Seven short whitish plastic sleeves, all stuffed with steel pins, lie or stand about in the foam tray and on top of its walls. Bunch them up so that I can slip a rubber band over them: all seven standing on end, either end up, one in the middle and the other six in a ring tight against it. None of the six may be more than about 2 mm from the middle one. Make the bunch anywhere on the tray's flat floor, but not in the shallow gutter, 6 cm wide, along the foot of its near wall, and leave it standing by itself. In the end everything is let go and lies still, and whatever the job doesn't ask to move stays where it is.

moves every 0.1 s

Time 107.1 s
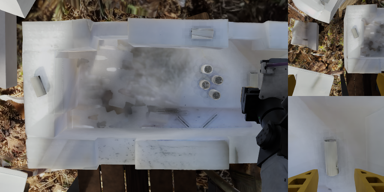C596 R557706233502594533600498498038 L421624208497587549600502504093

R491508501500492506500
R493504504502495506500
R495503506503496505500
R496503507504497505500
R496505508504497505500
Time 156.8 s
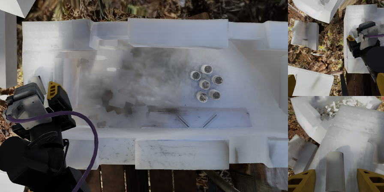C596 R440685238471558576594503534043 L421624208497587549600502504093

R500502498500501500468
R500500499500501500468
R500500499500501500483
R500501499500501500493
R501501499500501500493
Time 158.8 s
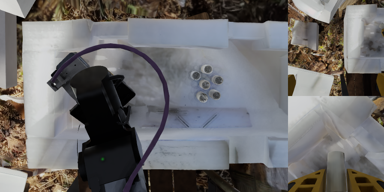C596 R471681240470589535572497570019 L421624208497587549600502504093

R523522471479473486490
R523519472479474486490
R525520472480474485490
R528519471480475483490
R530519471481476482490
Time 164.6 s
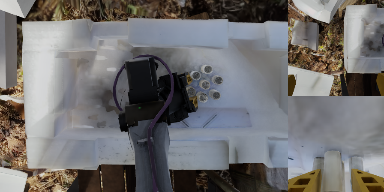C596 R524711233556582512476502597030 L421624208497587549600502504093

R498497501
R496493500
R494489500
R494486499
R493482499
R492479499
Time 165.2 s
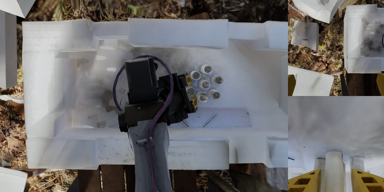C596 R524711232557582511476503597030 L421624208497587549600502504093

R490471500501501502500
R490464502502501504500
R495458504502506511500
R500457505502510517500
R503462503500513523500
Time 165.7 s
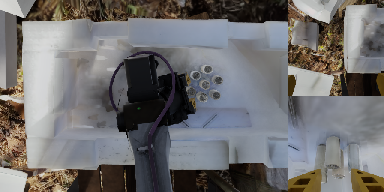C596 R523704233551586508479502598030 L421624208497587549600502504093

R508468498498515526500
R506476495497514528540
R503480494498513529540
R502483495499512529540
R502484497500512530524
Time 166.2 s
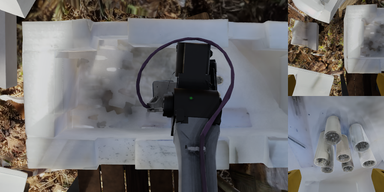C596 R531701232525597498499502600084 L421624208497587549600502504093

R502485499502512530514
R502488500502511530500
R500492499502510530500
R499495500503509531500
R493497499502505524500
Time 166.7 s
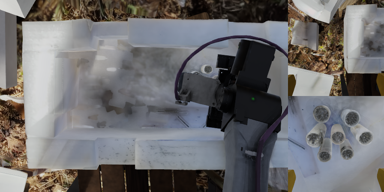C596 R538700233497600500517501599092 L421624208497587549600502504093

R491497500502505523500
R491495502503505522500
R492494504504505522500
R493493502503504518500
R493493502504504517500
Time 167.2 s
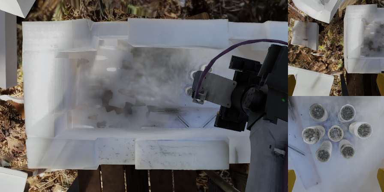C596 R539702232480598503525502597092 L421624208497587549600502504093

R492493503504503517500
R494494504505504518500
R496494504505505518500
R494492503504503514500
R491490505504501511500
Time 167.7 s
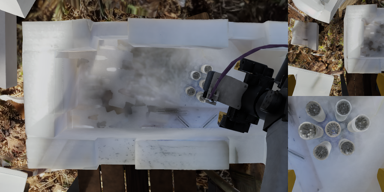C596 R540703232469595507531503595092 L421624208497587549600502504093

R489489506503500509500
R489489506503499508500
R490489505502499507500
R490490504502499507500
R491492503501500506500
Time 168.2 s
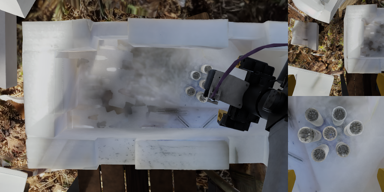C596 R539701234465593510531502595092 L421624208497587549600502504093

R492495500500500505500
R494497499500500503500
R497499499
hold
hold
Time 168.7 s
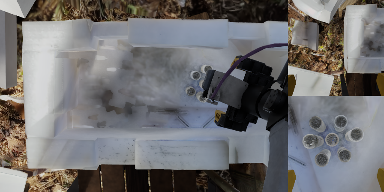C596 R537700233461592510531503595092 L421624208497587549600502504093

hold
R497505500499498497500
R494509501498497494500
R492514502498497494500
R492518501498498494500
R496520501498500494500
R500521502499502495500
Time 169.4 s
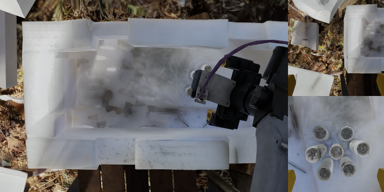C596 R533703234463593506526504597092 L421624208497587549600502504093

R501520503499502495500
R500520503500502496500
R499520504500502496500
R498520503500503496500
R498519504500503496500
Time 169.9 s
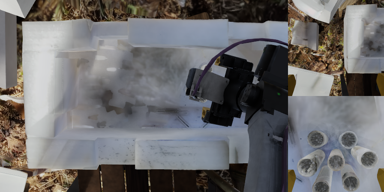C596 R531707234463593506525504597092 L421624208497587549600502504093

R498518504500503496500
R499518504500502496500
R499518504500502496500
R499519503500502496500
R499519503500503496500
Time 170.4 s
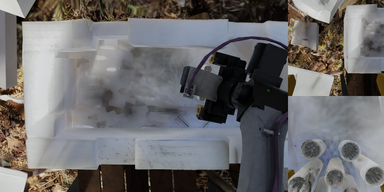C596 R528712235463593506525504597092 L421624208497587549600502504093

R499518503500503496500
R499517503500503496500
R501514503500503496500
R503511502500502496500
R504509501500502496500
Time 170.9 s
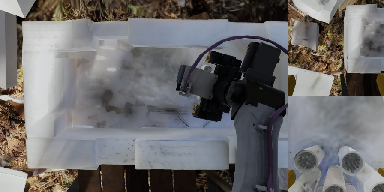C596 R527714236463593506526504597092 L421624208497587549600502504093

R504509500500502496500
R504509500500502496500
R504508500500502496500
R503506499500502497500
R502503498
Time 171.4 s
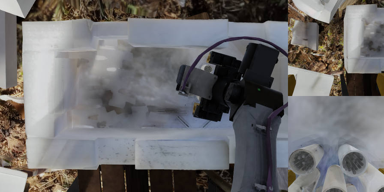C596 R527716235466594507527503596092 L421624208497587549600502504093

R501501498
hold
R501497501
R501497501
R501497501
R500497501
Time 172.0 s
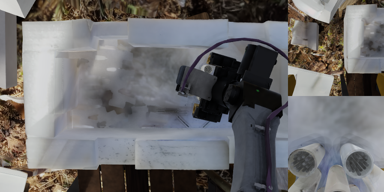C596 R528717235466594507528503596092 L421624208497587549600502504093

R500497501500500500466
R500497500500500500466
R500497500500500500482
R500497500
R500497500
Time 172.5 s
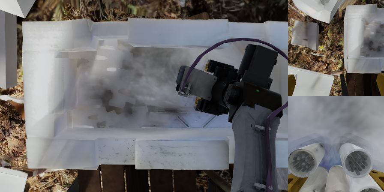C596 R528717235466594507528503596059 L421624208497587549600502504093

R500497500
R500497500500500500534
R500497500500500500534
R500498500500500500518
R500498500
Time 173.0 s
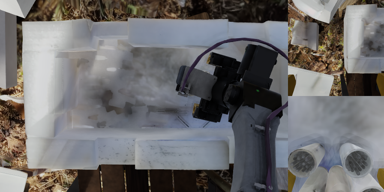C596 R528717235466594507528503596092 L421624208497587549600502504093

R500498500
R500498500
R500493500500501501500
R500488500
R501482500501502502500
R502476502502503502500
R503470503503504503500
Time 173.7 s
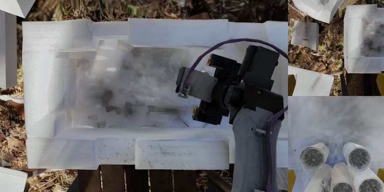C596 R527713234466594506529504596092 L421624208497587549600502504093

R501468504503504504500
R501468504503505505500
R501468504504505506500
R501472504504509506500
R501475505504512505500
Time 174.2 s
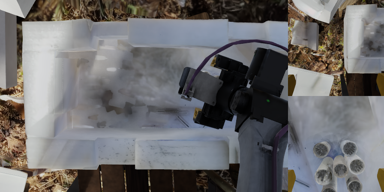C596 R528704234464593510534503594092 L421624208497587549600502504093

R500482505503515505500
R499490503502517504500
R498497501502518504500
R500499504503519503500
R502498509505519501500
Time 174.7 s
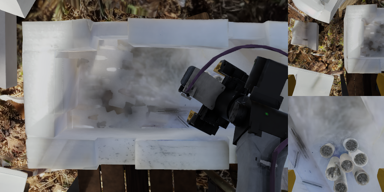C596 R526701232464592513549507587092 L421624208497587549600502504093

R503496512506519500500
R504495513506519500500
R505496513506519500500
R505497513506519499500
R504497512506518498500
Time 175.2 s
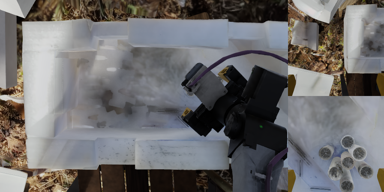C596 R526701232467592521569508572092 L421624208497587549600502504093

R504497512506518498500
R505496513506518498500
R506496514506520497500
R507496513506521497500
R506496513506515497500
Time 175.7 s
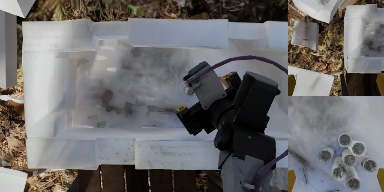C596 R525701231473592527582508557092 L421624208497587549600502504093

R507495514506510497500
R508496514506505497500
R506496513506503497500
R505496512506502497500
R505496512507501497500
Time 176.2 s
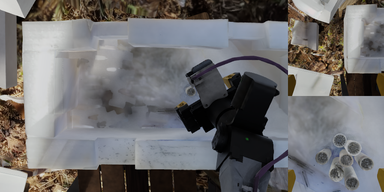C596 R526701233476592530587507549092 L421624208497587549600502504093

R504496511506500498500
R503497508504500498500
R502498505
R501498503
hold
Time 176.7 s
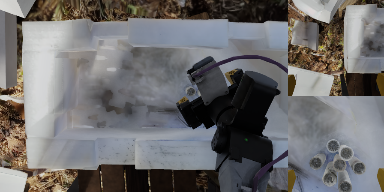C596 R527701235478592533587503549092 L421624208497587549600502504093

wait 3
R501504500
R501508500
R502510500
R502513499
R502517497
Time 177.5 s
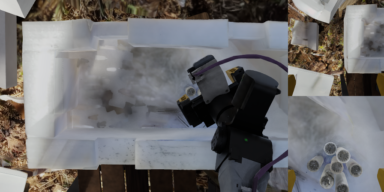C596 R527700237478591536587501550092 L421624208497587549600502504093

R502520496498501502500
R501522495497501502500
R501523495496500502500
R500525494496500502500
R500525493495500502500
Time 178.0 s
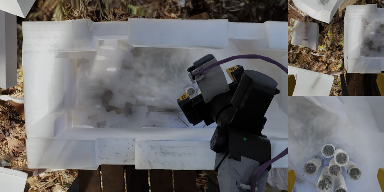C596 R527701237479590537587500550092 L421624208497587549600502504093

R500524493496500502500
R500524493496500502500
R500525493496500502500
R500527493495500502500
R500528493495500503500
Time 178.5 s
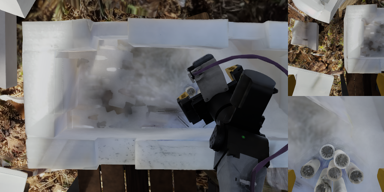C596 R527704238479590537587500550092 L421624208497587549600502504093

R500529492495500502500
R500529492496500502500
R500530493496500502500
R500530493496500502500
R500530493496500502500
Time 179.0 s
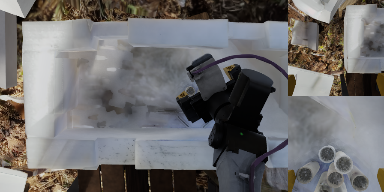C596 R527707238478590538587500550092 L421624208497587549600502504093

R501534492495501502500
R502538490494501501500
R503537488493501500500
R505537486492501498500
R507536483491501497500
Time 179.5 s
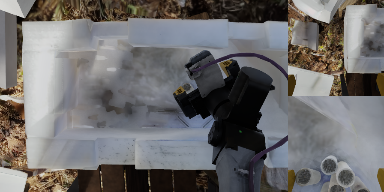C596 R525707241473587542586503551092 L421624208497587549600502504093

R507536481490501496500
R508536480489502496500
R508536479489502497500
R508536479489502497466
R507536479489501497466
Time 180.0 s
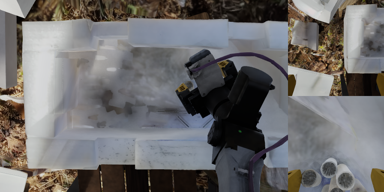C596 R524707242472586543586502551068 L421624208497587549600502504093

R509537478488502496482
R508538476487502496500
R506536474486501497500
R504534472486501498500
R504534471485501498534
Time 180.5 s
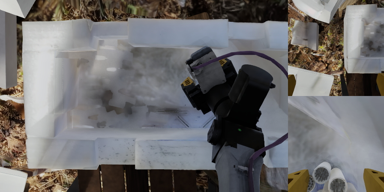C596 R526707244474585546586498550067 L421624208497587549600502504093

R503534471485501498534
R502534469484501499518
R500534466483501500500
R498526471486500501500
R499520476489500501500
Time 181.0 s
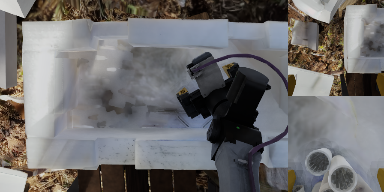C596 R528715239479590539587500549092 L421624208497587549600502504093

R496495490494500502500
R495476498497501501500
R496457504498503500500
R496440508499506499500
R498438517503512499500
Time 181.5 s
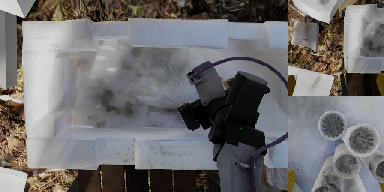C596 R529713230482596524589505545092 L421624208497587549600502504093

R497442522507518499500
R497458520507524501500
R497470518507528502500
R497474519509530502500
R497474520510531501500
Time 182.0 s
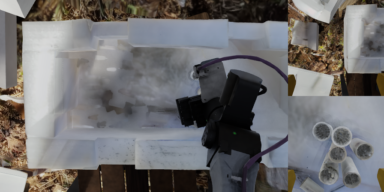C596 R529707230491597523597504524092 L421624208497587549600502504093

R497473521511531501500
R499472525513532500500
R500472526514532500500
R500472526515532499500
R500472527515532499500
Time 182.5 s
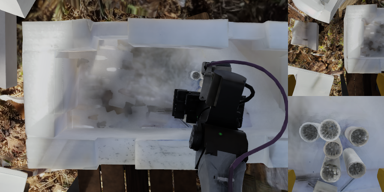C596 R528707229501598521599501489092 L421624208497587549600502504093

R500472527515533499500
R500473527516533499500
R500473527515533499500
R500473526515533499500
R500474526515533499500
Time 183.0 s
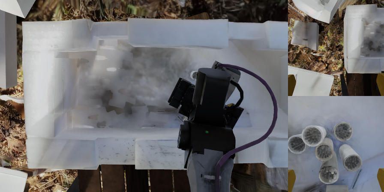C596 R528707230515597520588497452092 L421624208497587549600502504093

R500474527514532499500
R499476526513532499500
R499478524512532500500
R498483520510533500500
R498487516509525501500
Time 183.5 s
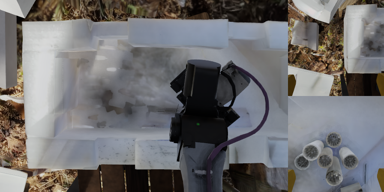C596 R529704233525595518566497425092 L421624208497587549600502504093

R497487515508516501500
R497486516508510501500
R497486518508506501500
R496486520509504500500
R496486520509503500500
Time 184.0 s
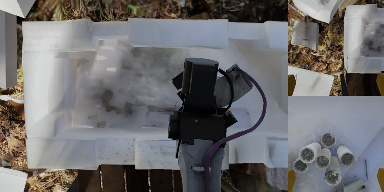C596 R529703233527595516558498419092 L421624208497587549600502504093

R496488518508502500500
R498490514506501501500
R500493509505501500500
R500495505503500500500
R500496503
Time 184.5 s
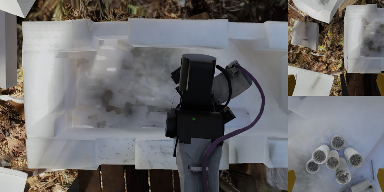C596 R528702236527594519557501418092 L421624208497587549600502504093

R499497503
R499497503
R499497503
R499497502
R499497501
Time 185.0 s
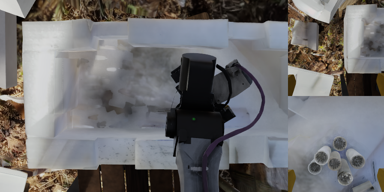C596 R528701236527594521557502418092 L421624208497587549600502504093

R499498500
R500498500
hold
hold
hold
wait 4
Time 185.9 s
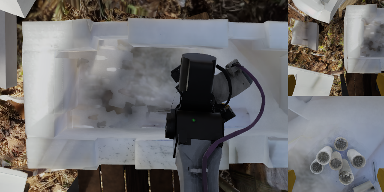C596 R528701237527594522557503418092 L421624208497587549600502504093

R498497495498493504460
R497493492496487507460
R495491489493481509460
R494493486491478509479
R491498483488476509489
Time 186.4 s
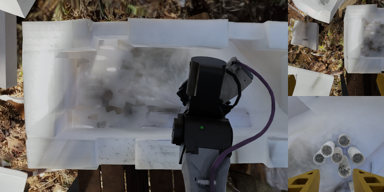C596 R527698236517596523569505428034 L421624208497587549600502504093

R489500483487474510500
R489500484486474510500
R490499486487474510500
R490500487486474509500
R489504484485474509500
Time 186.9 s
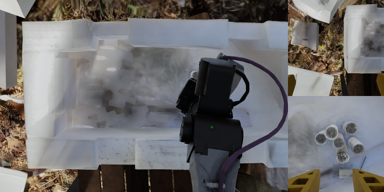C596 R524696232505599516586504449033 L421624208497587549600502504093

R488507482483474508500
R488511480481474508500
R488514478479474507500
R487514477479474506500
R488513476479475505500
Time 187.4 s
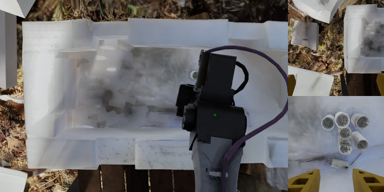C596 R522695228499600502598501479033 L421624208497587549600502504093

R487512476479475505500
R487513477478474504500
R488514477477475503500
R491516477477475501500
R493517476476475500500
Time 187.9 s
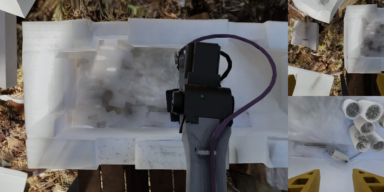C596 R518697224500599486600501509033 L421624208497587549600502504093

R495520475476475498500
R496523476476476497500
R498524476478478496500
R500523477480482496500
R501520479482485497500
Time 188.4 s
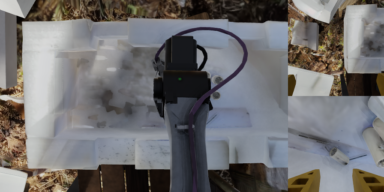C596 R517704220510596473594500534033 L421624208497587549600502504093

R502516481484489497500
R502516482485492498500
R503515483487495498500
R503515483488496499500
R502516484489497499500
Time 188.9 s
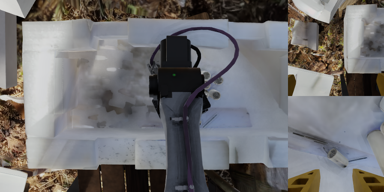C596 R517707219514594469591499541033 L421624208497587549600502504093

R502516484490498499500
R501516484490498500500
R501515484490498500500
R501514484490499500500
R501514483490499500500
